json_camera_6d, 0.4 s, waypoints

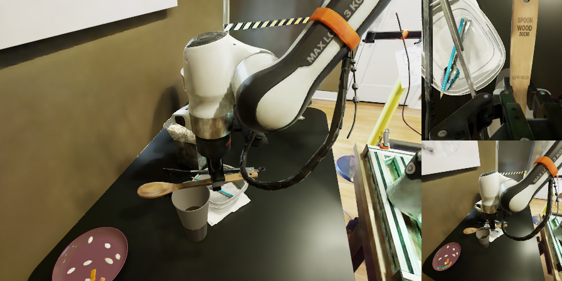R 14 110 556, 6 80 59, 14 58 -80, 19. Camera 604, -5 -81 -59
{"arm": {"position": [0.014, 0.110, 0.556], "rotation": [0.989, -0.132, 0.072, 0.136, 0.581, -0.802], "gripper": 0.019}}

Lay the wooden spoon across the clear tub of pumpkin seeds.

{"arm": {"position": [0.011, 0.068, 0.524], "rotation": [0.990, -0.118, 0.081, 0.135, 0.578, -0.805], "gripper": 0.000}}
